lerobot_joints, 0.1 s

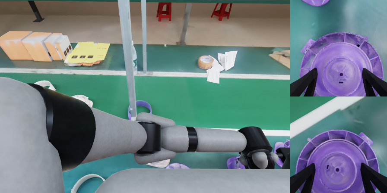R joints 24 6 60 -128 -16 70 -47, 290 -560 61, 50 -35 -79, -57 -82 0, 67. L joints -22 -24 -88 -73 27 58 0, 239 -342 61, -1 -52 -85, -100 3 0, 66. Torso joints 646. Base. Camera 66 60 614, 69 0 -72, 0 -100 0
{"right_j1.pos": 24.3, "right_j2.pos": 6.2, "right_j3.pos": 60.4, "right_j4.pos": -128.2, "right_j5.pos": -15.6, "right_j6.pos": 70.3, "right_j7.pos": -46.7, "right_grip.pos": 74, "left_j1.pos": -22.3, "left_j2.pos": -24.1, "left_j3.pos": -88.4, "left_j4.pos": -73.0, "left_j5.pos": 27.3, "left_j6.pos": 58.5, "left_j7.pos": 0.3, "left_grip.pos": 73, "t1.pos": 645.8, "forward.pos": 0.0, "left.pos": 0.0, "turn_left.pos": 0.0}

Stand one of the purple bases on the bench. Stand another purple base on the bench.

{"right_j1.pos": 24.3, "right_j2.pos": 6.2, "right_j3.pos": 60.4, "right_j4.pos": -128.2, "right_j5.pos": -15.6, "right_j6.pos": 70.3, "right_j7.pos": -46.7, "right_grip.pos": 78, "left_j1.pos": -22.3, "left_j2.pos": -24.1, "left_j3.pos": -88.4, "left_j4.pos": -73.0, "left_j5.pos": 27.3, "left_j6.pos": 58.5, "left_j7.pos": 0.3, "left_grip.pos": 78, "t1.pos": 645.8, "forward.pos": 0.0, "left.pos": 0.0, "turn_left.pos": 0.0}
